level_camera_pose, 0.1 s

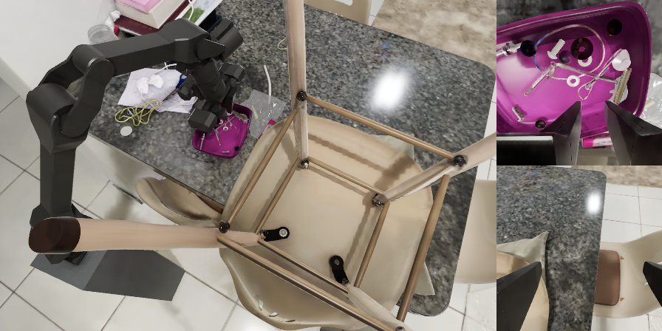R 473 371 167, 26 65 71, 94 0 -34, 86. L -56 591 456, 24 97 2, 44 -13 89, 20. Camera 648, 0 89 46, 100 0 0
R618593292526565571594500466086 L486648364524597502544487589020

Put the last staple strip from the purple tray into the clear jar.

L488648365524597503546486588020
